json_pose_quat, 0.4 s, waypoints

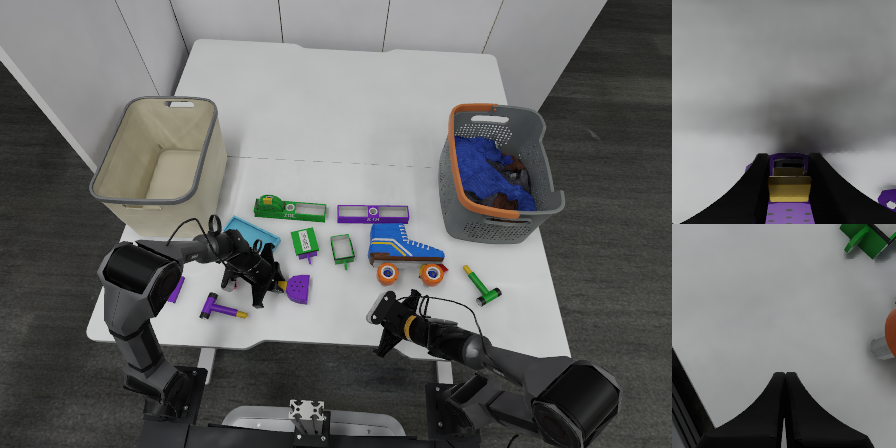R 183 -143 74, 41 42 -81, 84 -52 15, 0. L 262 116 29, -2 -42 -90, 100 -3 -1, 21. Camera -98 -29 973, 51 1 -86, 5 -100 2
{"right": {"position": [0.183, -0.143, 0.074], "rotation": [0.080, -0.821, -0.482, -0.296], "gripper": 0.000}, "left": {"position": [0.262, 0.116, 0.029], "rotation": [0.148, 0.700, 0.680, -0.160], "gripper": 0.021}}

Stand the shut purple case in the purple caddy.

{"right": {"rotation": [0.081, -0.821, -0.481, -0.296]}, "left": {"position": [0.262, 0.115, 0.030], "rotation": [0.150, 0.704, 0.676, -0.158], "gripper": 0.010}}
